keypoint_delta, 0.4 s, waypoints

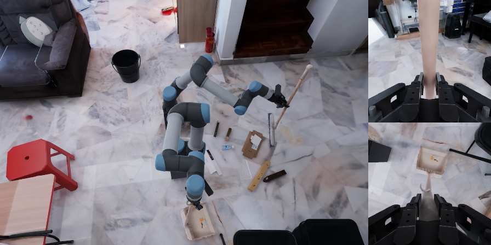R 48 1199 280, 0 100 0, 52 0 -85, 23. L 721 1250 951, 88 43 -21, -25 4 -97, 18. Camera 1971, 0 84 54, 100 0 0

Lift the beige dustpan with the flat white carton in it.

R659497546504499472497500529 L500500500504499517495501483
